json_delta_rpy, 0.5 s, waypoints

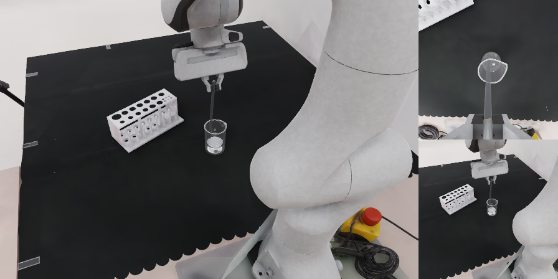R 429 26 237, -40 1 -91, 3 -100 -2, 7. Camera -231 298 742, 66 -26 -71, -35 -94 2

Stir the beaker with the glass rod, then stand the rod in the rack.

{"arm": {"position": {"x": -24.7, "y": -0.3, "z": 0.6}, "rotation": {"roll": 0.0, "pitch": 6.5, "yaw": 0.4}, "grip": 0.00}}
